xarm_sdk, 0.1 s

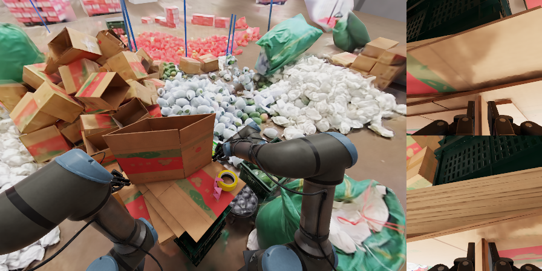R 550 -133 773, -20 71 -67, -96 -27 0, 17. L 415 355 774, 19 -71 -68, 97 26 0, 17. Camera -61 -24 1645, 68 -5 -73, -6 -100 1
right.set_servo_cartesian([549.7, -133.5, 773.2, -179.8, 47.9, -74.2])
right.set_gripper_position(168)
left.set_servo_cartesian([415.1, 355.3, 774.2, -179.7, 47.4, 105.2])
left.set_gripper_position(166)

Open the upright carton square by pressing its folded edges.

right.set_servo_cartesian([547.3, -124.6, 773.5, -180.0, 47.7, -74.4])
right.set_gripper_position(87)
left.set_servo_cartesian([417.5, 346.6, 774.9, -179.7, 47.5, 105.2])
left.set_gripper_position(95)
